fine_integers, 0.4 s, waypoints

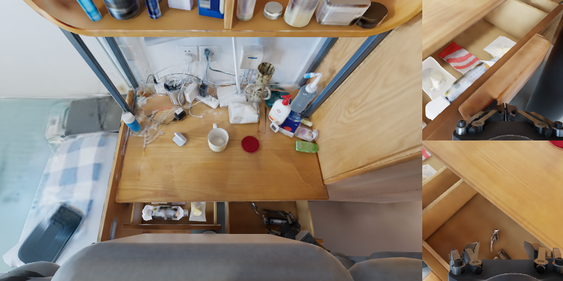R 122 -244 29, 43 23 -87, 65 -75 13, 69. L 35 215 -47, 39 -49 -78, -76 -65 2, 4. Camera 113 -7 834, 38 0 -93, 1 -100 0
12218,-24404,2939,-27804,-10976,-7680,6946,3530,21548,-4675,24604,-11269,8579,413

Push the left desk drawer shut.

12227,-24416,2949,-27809,-10960,-7699,7018,8935,21397,-4306,24516,-11368,8938,432
